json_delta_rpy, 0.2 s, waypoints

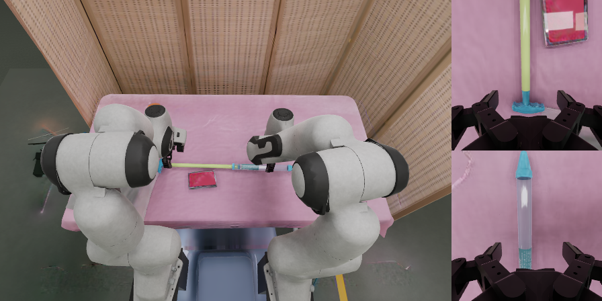R 422 -175 96, -1 1 -100, -100 -1 1, 85. L 426 252 86, 0 -1 -100, -100 0 0, 85. Camera -147 2 1131, 51 1 -86, 4 -100 2

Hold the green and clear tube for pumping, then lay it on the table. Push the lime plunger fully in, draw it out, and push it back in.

{"right": {"position": {"x": 8.6, "y": 6.6, "z": -13.7}, "rotation": {"roll": -0.2, "pitch": -0.1, "yaw": -0.2}}, "left": {"position": {"x": 2.4, "y": 4.3, "z": -6.1}, "rotation": {"roll": 0.5, "pitch": 0.2, "yaw": 0.2}}}
